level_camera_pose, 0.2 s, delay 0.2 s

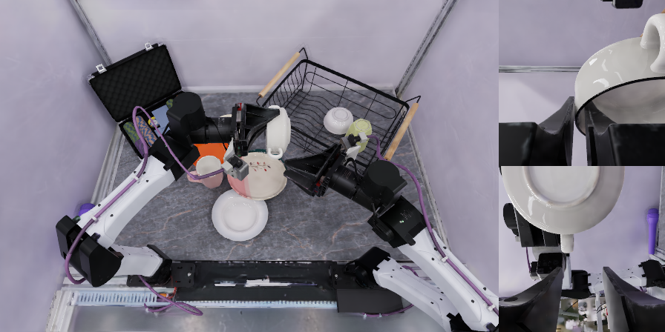R 75 591 328, -80 4 60, 3 100 -3, 41. L 38 530 420, 100 0 -2, 0 100 -2, 7. Camera 969, -3 87 49, 100 3 0
R519648332420504560503600497041 L510633355600500498500600498007

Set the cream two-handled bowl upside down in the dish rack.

R510644338420505560504600498040 L509632355600500499500600498000
